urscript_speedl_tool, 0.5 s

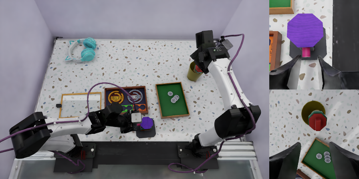R 337 720 542, 44 72 54, 60 21 -77, 60. L 21 891 279, 86 51 6, 7 1 -100, 31. Camera 964, 1 88 48, 100 -1 0

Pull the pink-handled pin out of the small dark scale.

speedl(in_tool([0.000, 0.000, 0.000, 0.00, 0.00, 0.00]), a=5) # right
rq_move(78) # right
speedl(in_tool([0.000, 0.000, -0.001, 0.01, 0.00, 0.00]), a=5) # left
rq_move(166) # left
